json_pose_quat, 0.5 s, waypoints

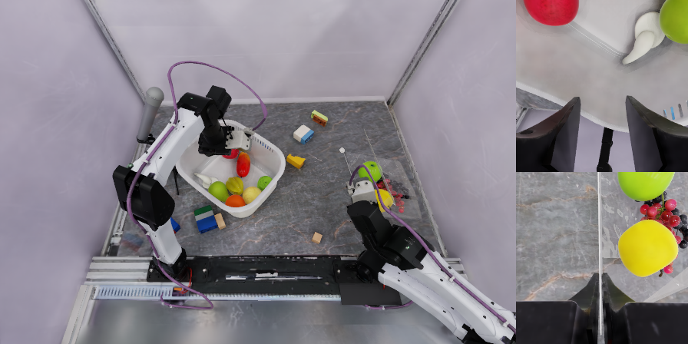R 172 -290 122, 82 -15 -55, 9 -92 38, 2. L 363 197 187, 19 -4 -98, -98 11 -19, 41. Camera -112 15 853, 50 3 -87, 1 -100 -3
{"right": {"position": [0.172, -0.290, 0.122], "rotation": [0.151, 0.871, 0.129, 0.450], "gripper": 0.002}, "left": {"position": [0.363, 0.197, 0.187], "rotation": [0.058, -0.664, 0.742, -0.078], "gripper": 0.041}}

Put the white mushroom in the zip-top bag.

{"right": {"position": [0.172, -0.290, 0.123], "rotation": [0.152, 0.870, 0.128, 0.451], "gripper": 0.000}, "left": {"position": [0.341, 0.231, 0.153], "rotation": [0.054, -0.657, 0.751, 0.043]}}
